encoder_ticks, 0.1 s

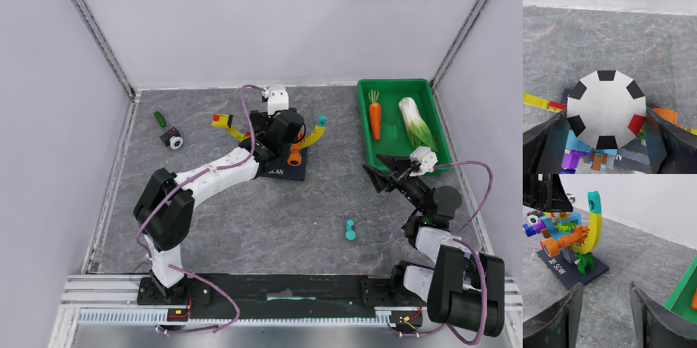R joints -14 66 10 72 -54 12, 295 -234 201, 75 64 15, 65 -76 0, 45. L joints -45 106 81 -7 -46 -24, 424 30 190, 93 8 -37, 8 -100 0, 70. Camera -149 24 948, 48 4 -88, 1 -100 -4
1887,2803,2166,2862,1437,2186,45,1540,3254,2973,1970,1525,1780,70

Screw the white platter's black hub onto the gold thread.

1887,2803,2166,2862,1437,2186,45,1551,3266,3000,1913,1545,1752,66
